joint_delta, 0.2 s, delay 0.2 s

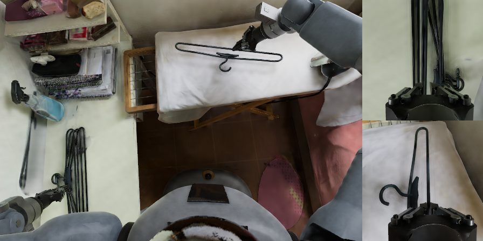R joints -147 -60 87 57 63 -8 -49, 638 -109 44, 12 52 -85, 99 -17 3, 7. L joints 56 40 62 -121 77 16 -9, 82 543 20, 31 4 -95, -18 98 -1, 16. Camera 143 0 869, 23 11 -97, 3 -99 -11

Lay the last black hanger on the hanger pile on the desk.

R531511504518504484486493 L500500500500500500500501
